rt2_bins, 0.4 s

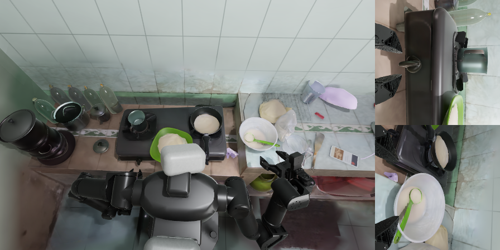R 270 -443 386, 77 32 -56, 38 -93 -2, 92. L 207 320 109, 97 0 -26, 0 -100 0, 38. Camera -128 -41 1395, 47 3 -88, 6 -100 0

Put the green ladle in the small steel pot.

0 134 107 116 164 96 71 77 128 128 128 128 128 128 149
